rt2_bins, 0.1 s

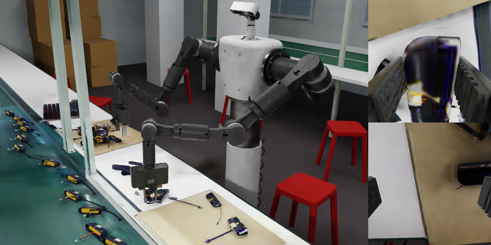R 488 -442 88, 1 -1 -100, -2 -100 0, 80. L 659 171 35, 0 -2 -100, 95 -30 0, 36. Camera 1337 1414 872, -53 -78 -34, -83 56 0

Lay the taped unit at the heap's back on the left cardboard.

0 128 128 128 128 128 128 0 128 128 133 128 128 128 255
